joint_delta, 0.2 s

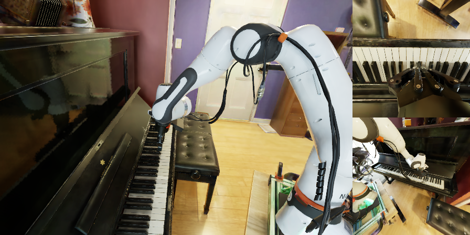R joints -14 39 -1 -109 4 150 -42, 611 -160 22, 3 2 -100, -41 91 0, 0. Camera 220 555 588, 37 -83 -42, -89 -44 10

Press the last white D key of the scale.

R490477491453490511486500
